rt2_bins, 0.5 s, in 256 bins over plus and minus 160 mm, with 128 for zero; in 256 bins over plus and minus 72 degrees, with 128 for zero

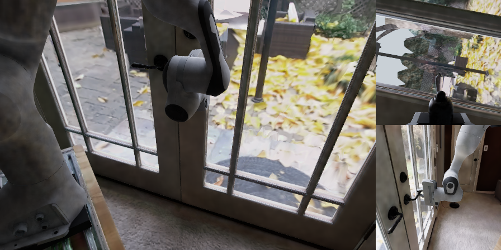R 574 197 181, 78 63 2, 13 -13 -98, 19. Camera 81 -498 560, 42 69 -59, 85 -52 -1

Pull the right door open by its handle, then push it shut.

0 128 129 128 129 129 128 230
